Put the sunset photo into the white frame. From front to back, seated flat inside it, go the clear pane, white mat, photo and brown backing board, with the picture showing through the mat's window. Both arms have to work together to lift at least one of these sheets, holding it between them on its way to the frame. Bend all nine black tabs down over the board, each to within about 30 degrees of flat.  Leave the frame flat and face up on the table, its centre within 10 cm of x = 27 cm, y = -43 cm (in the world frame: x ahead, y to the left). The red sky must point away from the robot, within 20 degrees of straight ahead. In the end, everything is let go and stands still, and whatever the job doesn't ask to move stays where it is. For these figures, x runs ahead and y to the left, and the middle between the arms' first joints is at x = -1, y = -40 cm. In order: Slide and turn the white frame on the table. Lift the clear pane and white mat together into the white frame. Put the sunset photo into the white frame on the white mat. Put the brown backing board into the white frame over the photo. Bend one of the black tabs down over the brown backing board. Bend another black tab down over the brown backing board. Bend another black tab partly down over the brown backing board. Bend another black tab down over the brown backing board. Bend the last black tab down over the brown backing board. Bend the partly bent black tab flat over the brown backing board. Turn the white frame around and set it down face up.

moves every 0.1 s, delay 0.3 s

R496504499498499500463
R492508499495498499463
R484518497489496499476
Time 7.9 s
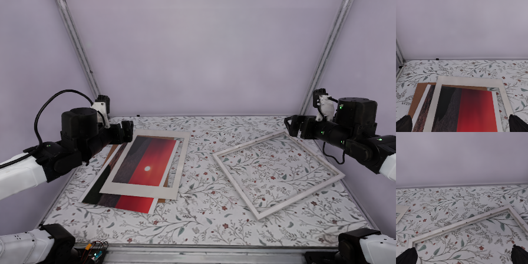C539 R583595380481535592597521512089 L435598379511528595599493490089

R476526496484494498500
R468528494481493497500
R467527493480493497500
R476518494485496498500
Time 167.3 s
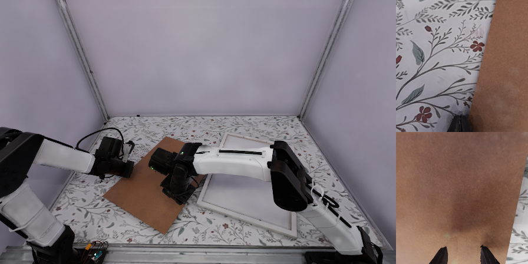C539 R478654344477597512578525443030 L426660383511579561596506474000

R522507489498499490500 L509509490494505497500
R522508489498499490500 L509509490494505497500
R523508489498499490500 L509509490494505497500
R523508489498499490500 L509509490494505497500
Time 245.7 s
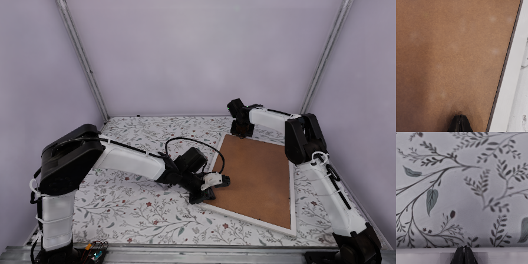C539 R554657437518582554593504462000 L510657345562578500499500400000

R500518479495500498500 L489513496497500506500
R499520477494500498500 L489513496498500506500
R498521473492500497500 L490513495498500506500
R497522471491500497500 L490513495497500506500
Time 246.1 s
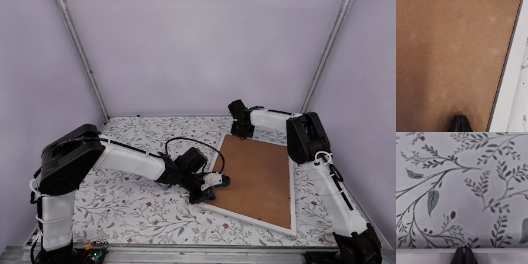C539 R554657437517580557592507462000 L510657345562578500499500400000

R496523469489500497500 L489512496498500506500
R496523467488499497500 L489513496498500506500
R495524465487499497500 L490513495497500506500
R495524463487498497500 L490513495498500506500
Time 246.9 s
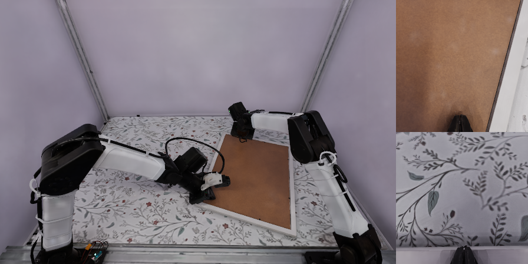C539 R554657435518577561592509461000 L510657345562578500499500400000

R493519463486498497500 L489513496498500506500
R492513465486498497500 L489513496498500506500
R491506466486498497500 L490513495497500506500
R491498468486497497500 L489513495497500506500
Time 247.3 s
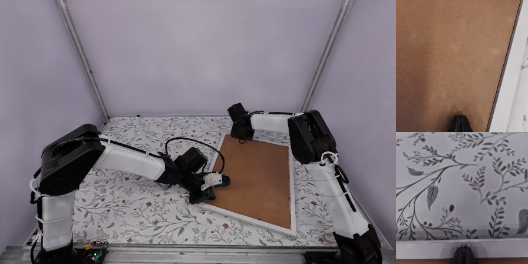C539 R554657434519577561592509461000 L510657345562578500499500400000

R491491471487497498500 L490513495498500506500
R493482478489498499500 L490513495498500506500
R497473487493499500500 L489513495498500506500
R494473492496499503500 L489513496497500506500
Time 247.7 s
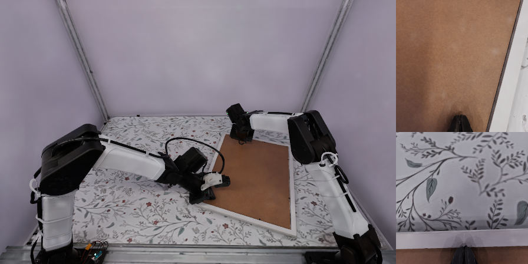C539 R552657430519580556592504462000 L510657345562578500499500400000

R490473497499500506500 L489513496497500506500
R482471500500499513500 L489513496498500506500
R475468502500498519500 L490513495498500506500
R470466503499498524500 L490513495498500506500
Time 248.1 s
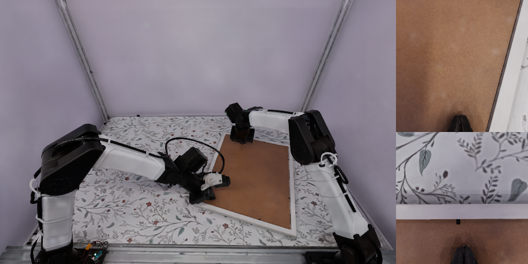C539 R552657424519587546593499464000 L510657345562578500499500400000

R468464503499497527500 L489513495497500506500
R466464502498497529500 L489513496497500506500
R467463503498497530500 L489513496498500506500
R464465502498496531500 L490513495498500506500
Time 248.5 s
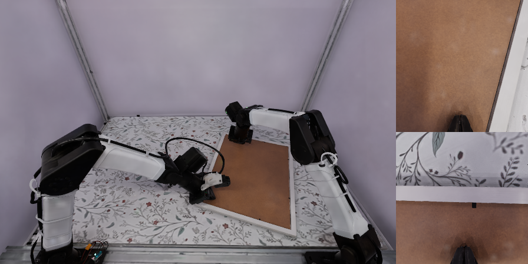C539 R546657421503592540594511467000 L510657345562578500499500400000

R460466501498495531500 L490512495498500506500
R458469501498495531500 L489513495497500506500
R458471502499495531500 L489513496497500506500
R469473506501497524500 L489512496498500506500
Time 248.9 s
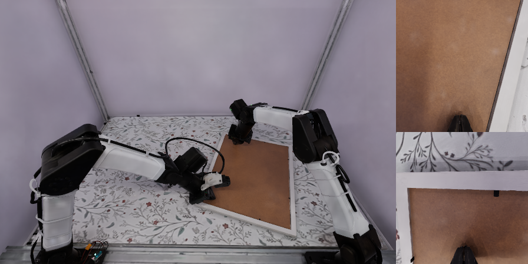C539 R541657420482593531589529466000 L510657345562578500499500400000

R472478506501497522500 L490513495498500506500
R476480507501497520500 L490513495498500506500
R477484507501497519500 L489512496498500506500
R481487507502498515500 L489513496498500506500
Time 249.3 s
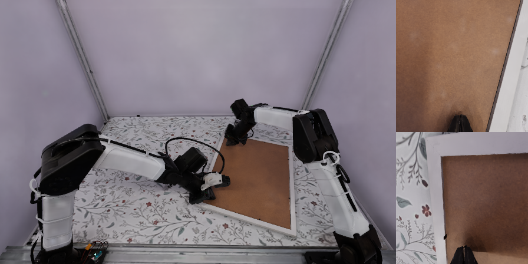C539 R532655417461589523583545467000 L510657345562578500499500400000

R484490507502498512500 L489513496498500506500
R486490508503499511500 L489513495498500506500
R486490509503499511500 L489513496498500506500
R488490509503499510500 L489512496498500506500
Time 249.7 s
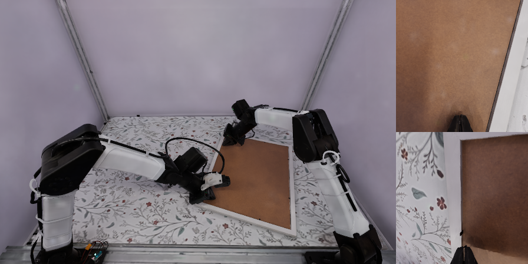C539 R528655417449584519577554467000 L510657345562578500499500400000

R490490510504500508500 L489513496497500506500
R491492510504500507500 L489513496497500506500
R492492510504500505500 L489513495498500506500
R493492510505501504500 L490513495497500506500
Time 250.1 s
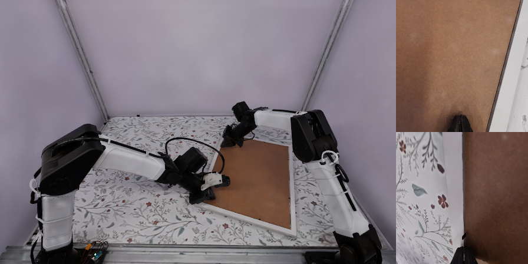C539 R527656416445582517575558467000 L510657345563578500499500400000

R493492510505501503500 L490513494497500506500
R493492510505501503500 L489513496498500506500
R493492510505501503500 L490513495498500506500
R493492510505501503500 L489513495497500506500
